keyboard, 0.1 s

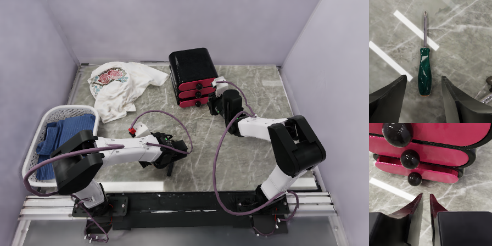R 132 756 549, -38 39 84, 91 -2 42, 12. L -141 786 318, -51 65 56, 74 1 67, 52. Camera 860, 2 86 50, 100 -2 0

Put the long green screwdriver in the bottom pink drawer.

R> a6 f8 s2 i1 z16
